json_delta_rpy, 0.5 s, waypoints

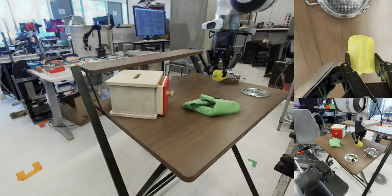R 644 -104 65, 2 -2 -100, -98 18 -2, 41. Camera 352 568 248, 69 -61 -39, -67 -74 -4

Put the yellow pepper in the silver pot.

{"arm": {"position": {"x": 44.8, "y": -106.4, "z": 18.6}, "rotation": {"roll": 1.4, "pitch": 1.1, "yaw": -0.2}, "grip": 0.00}}
